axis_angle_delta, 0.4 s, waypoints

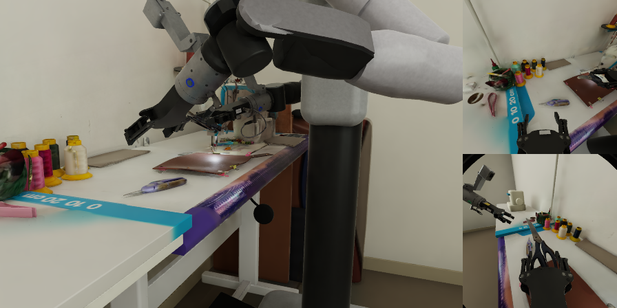R 298 129 133, 47 86 -21, 88 -48 2, 62. L 257 424 135, 75 -32 -58, -38 -93 3, 70. Camera -122 987 224, 37 -91 -19, -93 -37 0

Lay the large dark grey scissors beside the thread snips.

right position: 8.2 8.4 -8.0; rotation: -0.82 0.47 -0.34 15.1; gripper: 2.1
